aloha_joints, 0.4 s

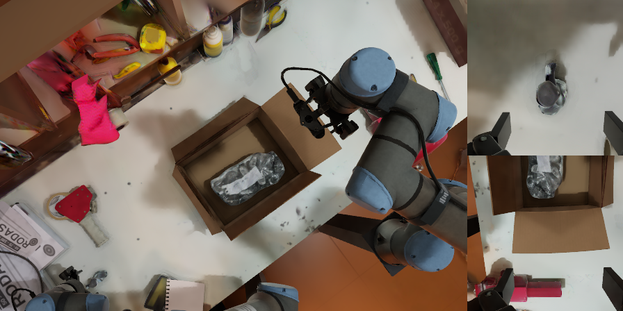R joints -66 -85 -86 -99 90 -65, 466 -197 514, 0 0 -100, 100 -3 0, 84. L joints -39 -126 -101 -44 90 -42, 488 660 89, -1 0 -100, 100 5 -1, 87. Camera 430 92 1373, 10 -7 -99, -59 -81 0
[-0.674, -2.198, -1.758, -0.760, 1.576, -0.731, 0.99, -1.153, -1.490, -1.504, -1.726, 1.579, -1.132, 0.96]

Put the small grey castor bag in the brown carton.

[-0.674, -2.228, -1.769, -0.719, 1.577, -0.715, 0.90, -1.153, -1.490, -1.504, -1.726, 1.579, -1.132, 0.97]
